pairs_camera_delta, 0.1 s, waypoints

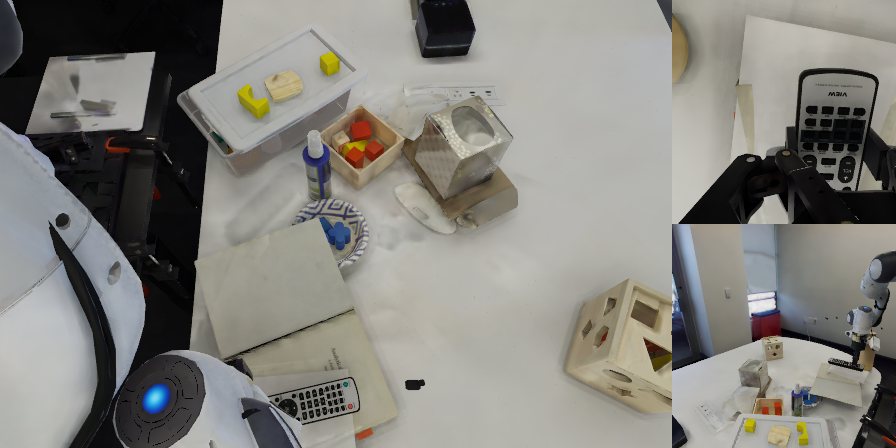R -117 281 624, 4 45 89, -26 -86 44, 49. Camera 783, -1 -44 -90

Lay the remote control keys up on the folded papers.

position x=-6 y=-2 z=-2 rotation rx=-0.1 ry=-1.6 rz=-0.5 grip=-41
